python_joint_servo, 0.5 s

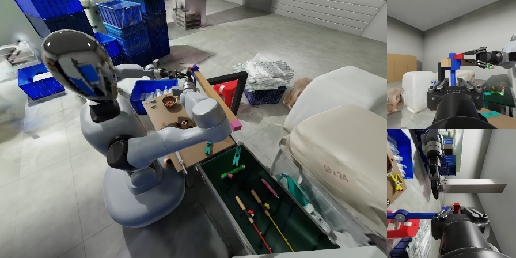R joints -126 -69 89 110 27 -13 27, 502 235 807, 48 88 0, 0 0 100, 18. L joints 135 -4 -86 -97 -92 -18 51, 503 297 731, 59 -80 10, -80 -59 -1, 26. Camera 75 -585 1304, 32 57 -76, 87 -49 0
right.servo_j([-2.200, -1.198, 1.557, 1.923, 0.472, -0.224, 0.473])
right.gripper.move(0.018)
left.servo_j([2.349, -0.066, -1.503, -1.690, -1.604, -0.306, 0.888])
left.gripper.move(0.026)

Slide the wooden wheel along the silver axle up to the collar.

right.servo_j([-2.200, -1.200, 1.557, 1.922, 0.481, -0.241, 0.476])
right.gripper.move(0.034)
left.servo_j([2.350, -0.066, -1.502, -1.690, -1.603, -0.305, 0.888])
